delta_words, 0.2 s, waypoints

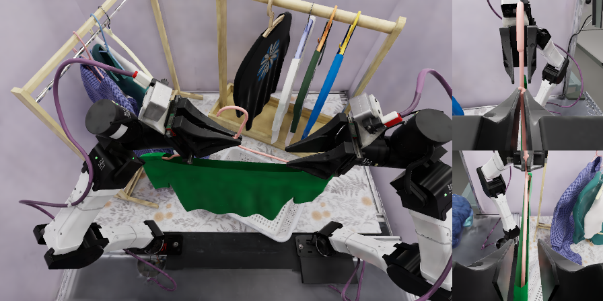R 122 410 241, -100 -6 6, 6 -2 100, 29. L 8 360 246, 95 -29 -12, -11 3 -99, 5. Camera 961, -1 85 52, 100 1 0

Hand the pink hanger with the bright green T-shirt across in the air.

R left 1 up 8 away 7 tipnear 1 cw 2 open 1 L left 23 down 6 near 8 tipnear 1 cw 2 tipleft 1 close 5
